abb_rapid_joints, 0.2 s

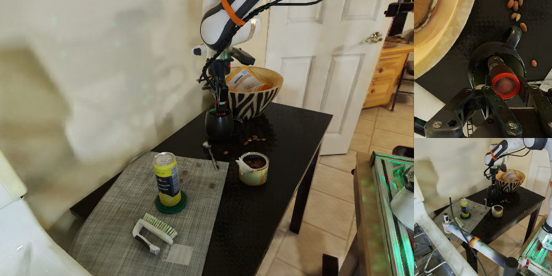R joints -5 24 -13 -109 7 132 -57, 595 -178 137, -2 0 -100, -58 82 1, 39. Camera 281 588 537, 37 -75 -54, -91 -41 -4
MoveAbsJ [-4.9,24.4,-12.5,-109.2,7.0,132.4,-57.0], vmax, fine, tool0;
g_MoveTo 38.9;

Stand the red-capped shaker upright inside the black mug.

MoveAbsJ [-5.0,24.8,-12.2,-110.7,7.8,135.5,-57.6], vmax, fine, tool0;
g_MoveTo 16.0;
